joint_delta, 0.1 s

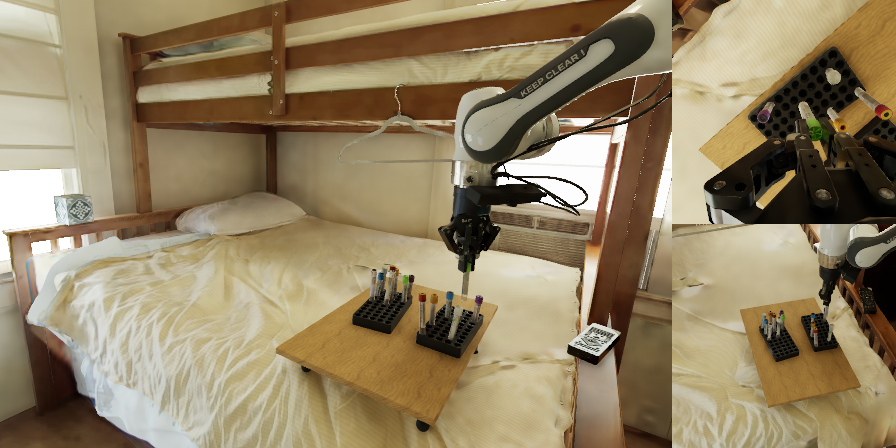R joints -20 -2 9 -126 -2 125 20, 514 -107 375, -1 -2 -100, 49 87 -3, 15. Camera 194 599 617, 69 -69 -22, -70 -71 3

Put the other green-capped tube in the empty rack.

R499529499461513572478485
